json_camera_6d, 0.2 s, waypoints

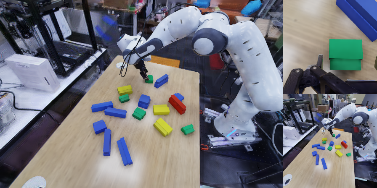R 47 -135 1030, 50 58 64, 6 71 -70, 88. Camera 693, 5 -69 -72
{"arm": {"position": [0.047, -0.135, 1.030], "rotation": [0.863, -0.386, -0.325, 0.058, 0.715, -0.697], "gripper": 0.088}}

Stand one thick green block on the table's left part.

{"arm": {"position": [0.048, -0.141, 1.030], "rotation": [0.856, -0.400, -0.329, 0.071, 0.720, -0.690], "gripper": 0.088}}
